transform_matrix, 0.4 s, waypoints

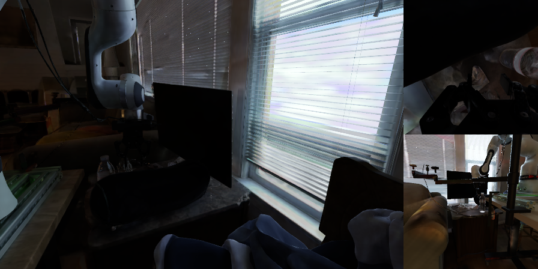R 344 -299 149, -15 3 -99, 6 100 2, 57. Camera -486 -344 490, 93 -26 -26, -27 -96 1
matrix: -0.986 0.061 -0.154 0.344 0.057 0.998 0.033 -0.299 0.156 0.024 -0.988 0.149; gripper: 0.057

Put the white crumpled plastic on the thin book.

matrix: -0.969 -0.118 -0.215 0.345 -0.129 0.991 0.035 -0.310 0.209 0.061 -0.976 0.040; gripper: 0.058
